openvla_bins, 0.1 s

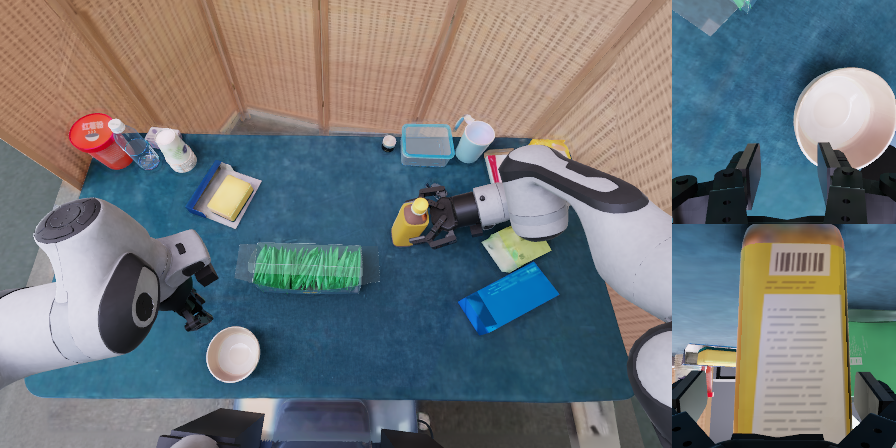R 177 -3 813, -91 22 36, 8 93 -37, 84. L -260 164 647, 10 52 85, 56 67 -48, 34. Camera 841, 1 -37 -93

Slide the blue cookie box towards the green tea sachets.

129 128 127 128 128 128 255 128 128 128 128 128 128 101
